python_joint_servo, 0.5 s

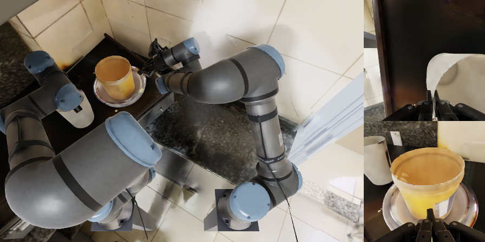R joints -60 -131 -93 -8 137 -38, 623 180 333, 0 84 -54, 100 -5 -8, 0. L joints -47 -77 -126 -60 90 267, 381 422 370, 9 9 -99, 70 70 12, 6. Camera -109 -37 1134, 49 1 -87, 0 -100 -1
right.servo_j([-1.049, -2.283, -1.618, -0.146, 2.386, -0.664])
right.gripper.move(0.000)
left.servo_j([-0.824, -1.347, -2.203, -1.043, 1.572, 4.668])
left.gripper.move(0.006)

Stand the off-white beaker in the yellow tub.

left.servo_j([-0.840, -1.330, -2.138, -1.130, 1.572, 4.668])
left.gripper.move(0.000)
